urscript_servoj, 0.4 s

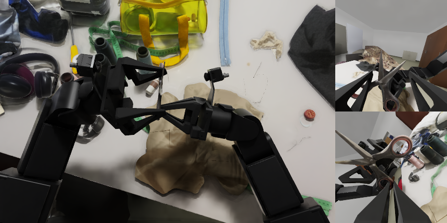R joints -26 14 27 -77 -100 28 55, 458 7 185, 13 99 11, 58 2 -81, 7. L joints 35 -12 -21 71 71 -66 -36, 463 10 263, 5 -97 22, -99 -2 15, 83. Camera 283 -14 632, 36 2 -93, 3 -100 -1
servoj([-0.4542, 0.2453, 0.4796, -1.3412, -1.7368, 0.4946, 0.9551]) # right
rq_move(236) # right
servoj([0.6067, -0.2176, -0.3713, 1.2338, 1.2317, -1.1453, -0.6266]) # left
rq_move(43) # left

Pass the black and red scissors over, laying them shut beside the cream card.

rq_move(255) # right
servoj([0.6617, -0.2012, -0.3734, 1.1351, 1.2163, -1.1884, -0.6134]) # left
rq_move(182) # left
